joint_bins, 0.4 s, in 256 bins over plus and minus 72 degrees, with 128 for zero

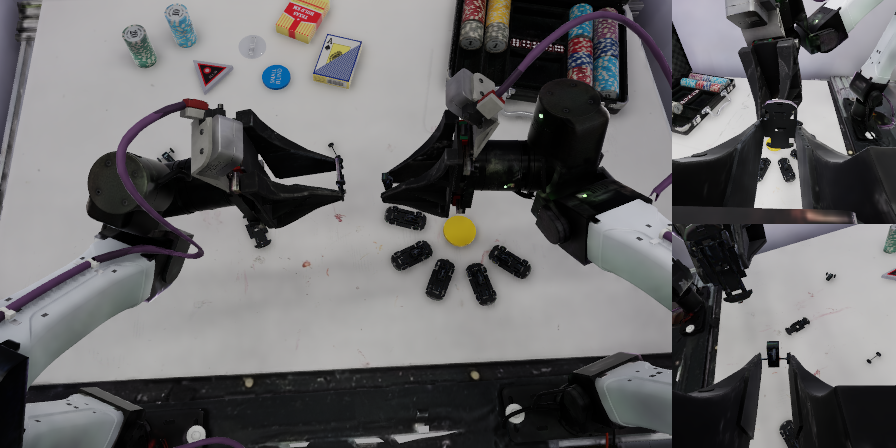R joints 18 76 39 22 -63 -1, 262 -59 210, 14 99 -10, 97 -16 -21, 28. L joints -26 82 36 70 61 -20, 244 18 271, 2 -98 19, -100 -2 -1, 29. Camera -24 28 803, 37 -2 -93, -7 -100 0

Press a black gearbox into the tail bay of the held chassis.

133 138 126 180 130 144 0 128 128 128 128 128 128 0
